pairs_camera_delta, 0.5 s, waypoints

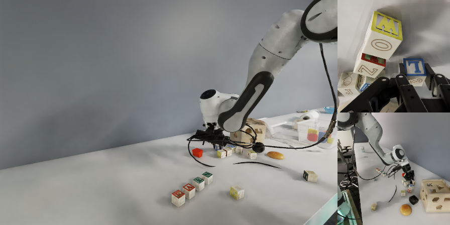R 267 186 888, 30 77 57, -80 -12 59, 30. Camera 372, 1 -98 -19

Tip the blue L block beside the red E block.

position x=+1 y=-20 z=-5 rotation rx=-0.2 ry=-0.1 rz=-0.2 grip=-30
